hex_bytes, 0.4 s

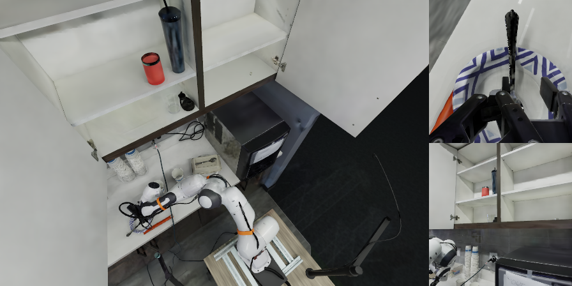R -524 1465 335, -44 78 -45, -80 -11 59, 40. Camera 1530, 0 83 56, 100 0 0

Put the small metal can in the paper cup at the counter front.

60378464E8945CC76F351
